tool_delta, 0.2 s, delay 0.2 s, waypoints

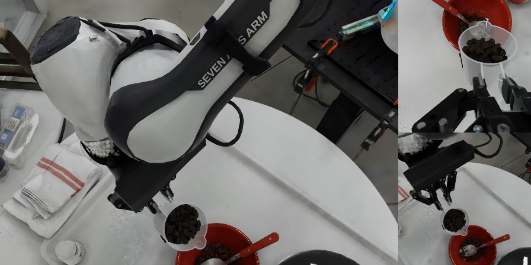R -66 639 171, 27 92 -28, -69 -2 -72, 25. Camera 831, 0 90 43, 100 0 0

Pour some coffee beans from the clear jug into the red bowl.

R503508505504487496475
